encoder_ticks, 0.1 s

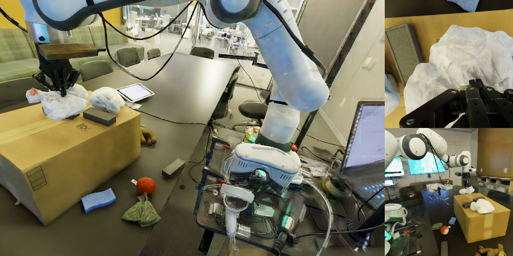R joints 8 42 13 -69 -11 111 38, 716 216 395, 0 0 -100, 28 96 0, 1. Camera 180 661 691, 17 -84 -52, -95 -28 15
2141,2522,2199,1258,1927,3312,2479,1

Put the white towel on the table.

2140,2521,2199,1257,1928,3313,2478,0
